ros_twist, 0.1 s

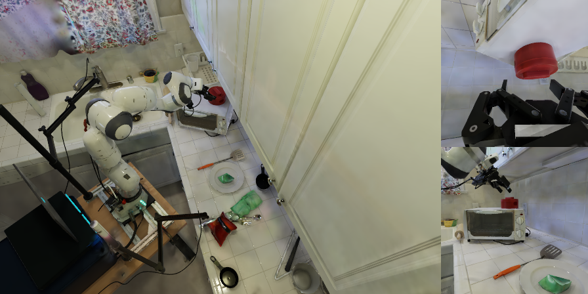R 693 47 304, 73 -15 -66, 25 97 6, 88. Camera -72 -787 1290, 42 42 -81, 70 -71 0

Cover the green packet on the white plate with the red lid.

twist: {linear: {x: 0.004, y: 0.033, z: 0.017}, angular: {x: -0.05, y: -0.03, z: 0.02}}
gripper: {position: 0.088}
